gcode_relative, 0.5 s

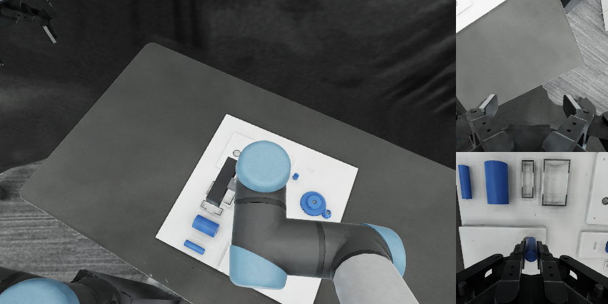R 332 22 75, 0 0 -100, 100 0 0, 15. L 351 469 363, -1 0 -100, -87 50 1, 85. Camera 154 -10 766, 39 19 -90, 44 -90 0

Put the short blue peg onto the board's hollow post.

T1 G91 G1 X42.2 Y25.3 Z5.0 A0.0 B0.0 C0.0 S0.0
T2 G91 G1 X0.0 Y0.0 Z0.0 A0.0 B0.0 C0.0 S84.5
